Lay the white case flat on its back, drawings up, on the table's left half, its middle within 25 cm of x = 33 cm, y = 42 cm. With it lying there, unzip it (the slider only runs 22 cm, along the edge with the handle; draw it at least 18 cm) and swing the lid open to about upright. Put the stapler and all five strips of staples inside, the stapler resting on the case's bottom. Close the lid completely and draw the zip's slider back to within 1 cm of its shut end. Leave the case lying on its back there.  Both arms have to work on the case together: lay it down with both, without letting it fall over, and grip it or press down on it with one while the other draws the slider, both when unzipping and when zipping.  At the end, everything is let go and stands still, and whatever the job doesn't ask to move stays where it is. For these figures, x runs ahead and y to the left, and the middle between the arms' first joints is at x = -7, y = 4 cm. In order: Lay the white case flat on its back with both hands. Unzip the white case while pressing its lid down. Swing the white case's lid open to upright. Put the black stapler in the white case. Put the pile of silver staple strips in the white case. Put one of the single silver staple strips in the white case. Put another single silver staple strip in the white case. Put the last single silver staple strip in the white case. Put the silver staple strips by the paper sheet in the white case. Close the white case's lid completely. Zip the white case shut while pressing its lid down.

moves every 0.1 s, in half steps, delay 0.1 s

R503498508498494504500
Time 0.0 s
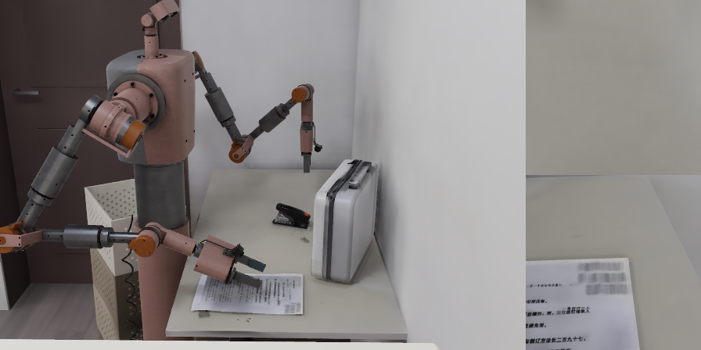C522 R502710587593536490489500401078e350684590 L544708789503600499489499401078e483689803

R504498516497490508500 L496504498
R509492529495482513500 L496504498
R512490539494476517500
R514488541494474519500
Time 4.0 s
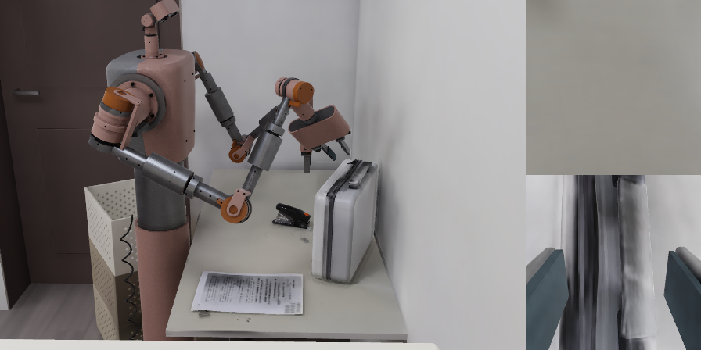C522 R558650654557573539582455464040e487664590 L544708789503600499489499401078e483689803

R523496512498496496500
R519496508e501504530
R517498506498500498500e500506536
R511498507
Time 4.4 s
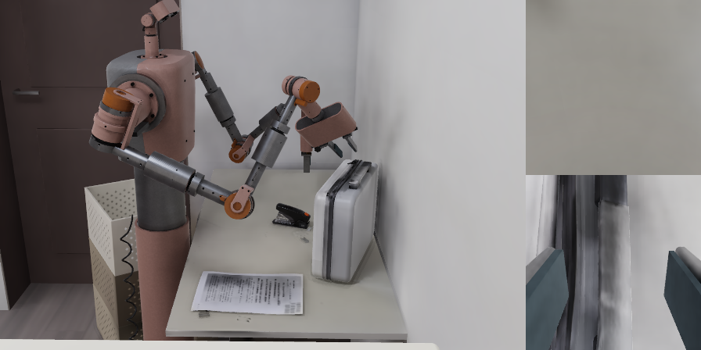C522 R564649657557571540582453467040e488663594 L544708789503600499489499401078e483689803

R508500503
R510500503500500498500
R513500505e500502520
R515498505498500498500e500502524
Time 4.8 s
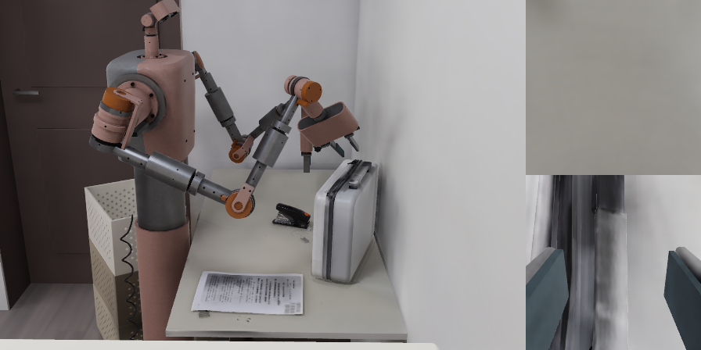C522 R565649658558571540582452468040e489663597 L544708789503600499489499401078e483689803

R508500503
R504500500
R504500498
R504502498
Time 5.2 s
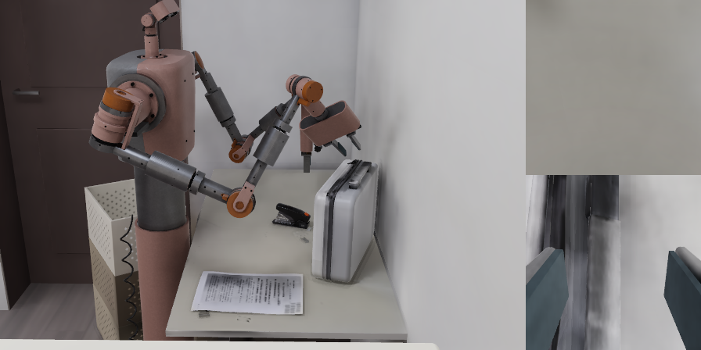C522 R566649659558571540582451469040e488664599 L544708789503600499489499401078e483689803

R502502496
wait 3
R512528499e490516497
R530580495e469544491
R529596493e465550490
R513556493e479526492
R502514498
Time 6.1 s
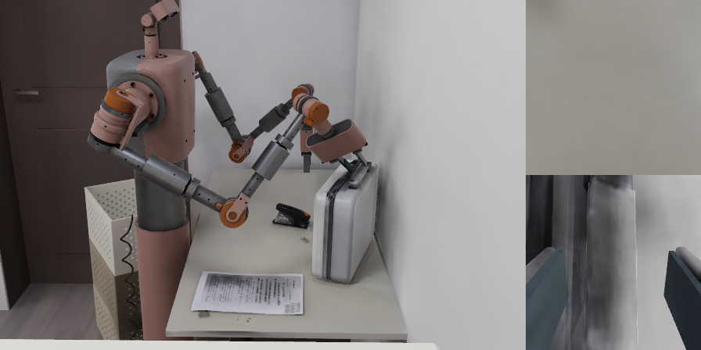C522 R571662658558571540582452468040e484670599 L544708789503600499489499401078e483689803

hold
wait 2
R502504502
R506508503
R506510503
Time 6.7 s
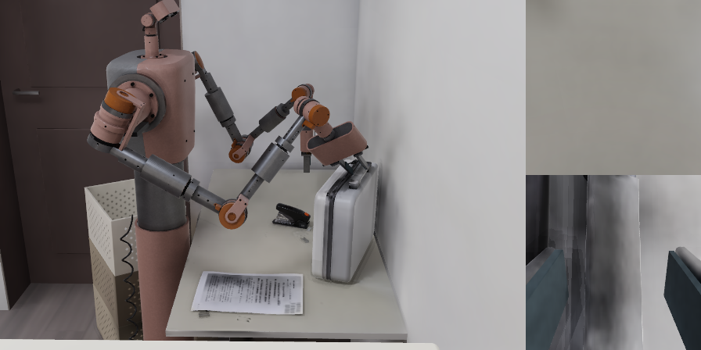C522 R572663658558571539581451468040e483671598 L544708789503600499489499401078e483689803

R507510505
R507510505
R507510505
R507510505
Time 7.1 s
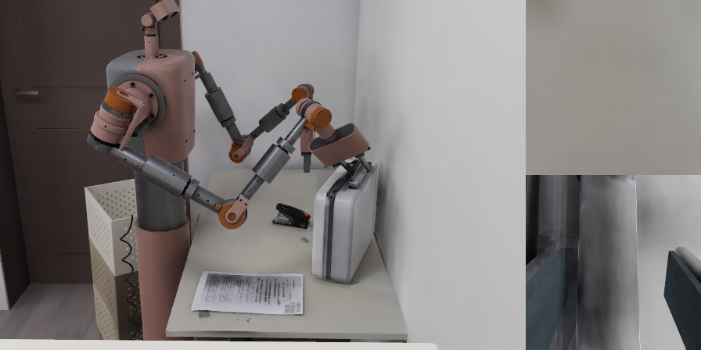C522 R574664659558571540581451468040e483671599 L544708789503600499489499401078e483689803

R507512505e495506515
R500500500
R500500500
R502504500
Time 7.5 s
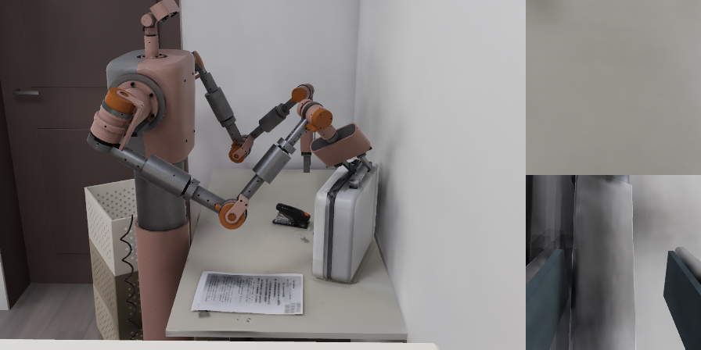C522 R575664660559570540581451468039e483671600 L544708789503600499489499401078e483689803

hold
R500504500500500500488
R502506500500500500488
R502506502500500500469
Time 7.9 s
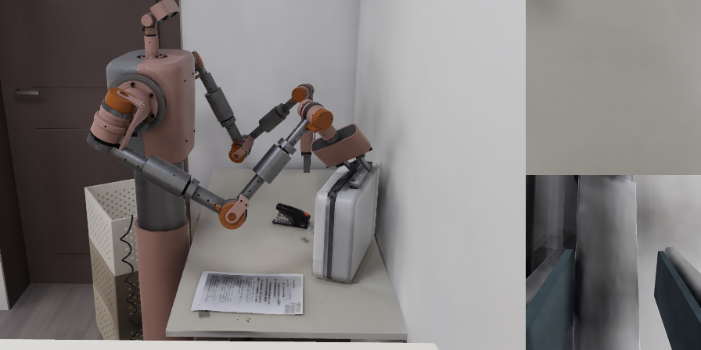C522 R575664660558571540581451468030e483671600 L544708789503600499489499401078e483689803

R502504502500500500471
R500502500500500500476
R500502500500500500476
R500502500500500500476
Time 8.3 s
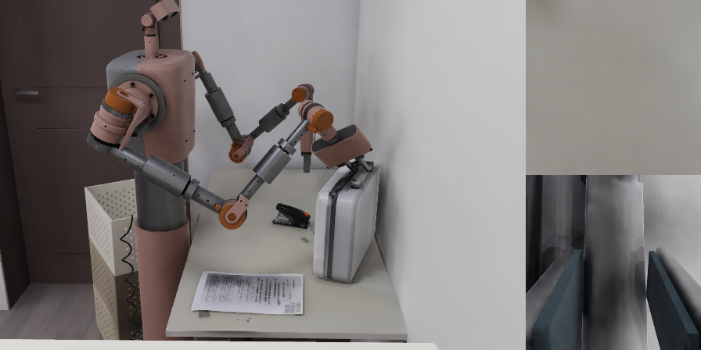C522 R575665660559570540581451468025e483671600 L544708789503600499489499401078e483689803

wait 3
L499502494498504500500e498502500
L496512478488514499500e490508499
L490522459478526498500e478516496
L482526440468534497500e467522495
L476526422457540494500e457526492
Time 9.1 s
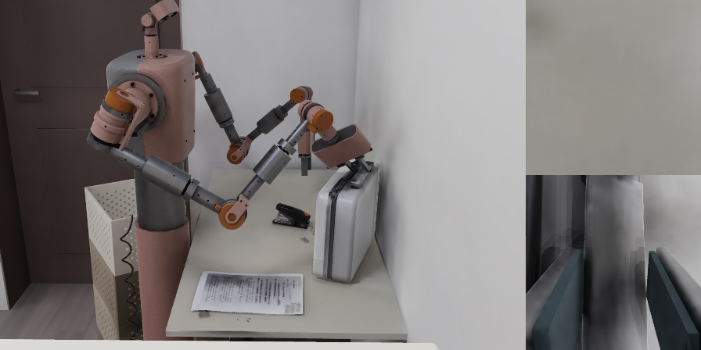C522 R575665660559570540581451468025e483671601 L543711783503599487475488404078e480691803

L471520412451546489500e449530491
L468506407446546481500e441532492
L466490407443542476500e437530492
L465476413441536472500e435530491
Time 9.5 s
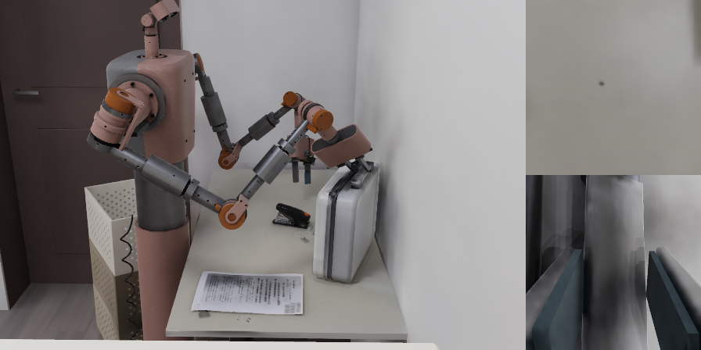C522 R575665660559570540581451468025e483671601 L537714763503587450440462429078e469697801

L466462423442530468500e433526489
L471450437446524465500e435522491
L475442452452516465500e441518492
L479442468459510468500e445514492
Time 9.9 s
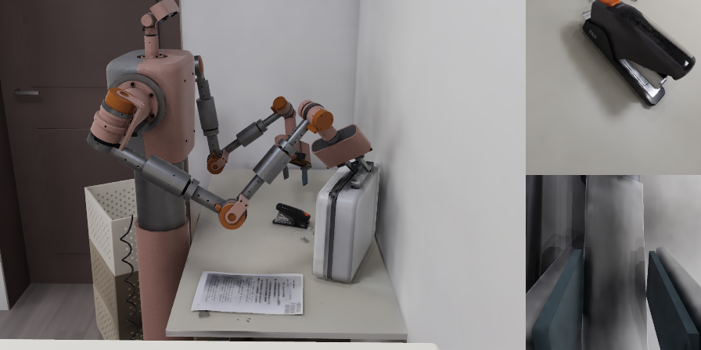C522 R575665660559570540581451468025e483671601 L532706749506562422418458460078e457702800

L484448482465506471500e455510493
L489460491476502478500e465508495
L493478495487500489500e480504498
L498492498496500496500e492502499
